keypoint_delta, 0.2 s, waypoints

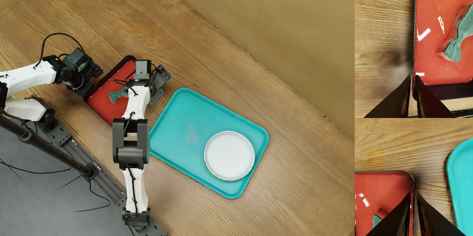R -98 1264 521, 14 93 34, 74 14 -66, 11. L -347 1259 518, 21 98 6, 76 -13 -64, 11. Camera 1301, 0 95 31, 100 0 0

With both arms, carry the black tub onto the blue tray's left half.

R501493500507500495491497509 L501493500491502508507499494
